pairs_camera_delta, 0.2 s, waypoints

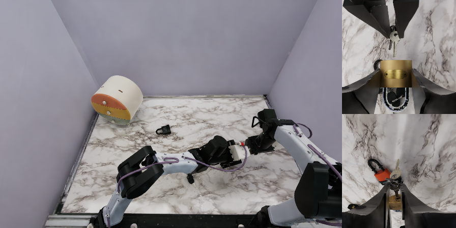R 360 172 796, 9 52 85, 13 84 -52, 18. L 286 189 790, 88 0 47, 21 89 -40, 48. Camera 824, -3 -66 -75

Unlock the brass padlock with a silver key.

R: position x=-1 y=+1 z=-1 rotation rx=+0.3 ry=+0.5 rz=+0.6 grip=-18 | L: position x=+0 y=+0 z=+0 rotation rx=-0.6 ry=-0.3 rz=-0.5 grip=-45
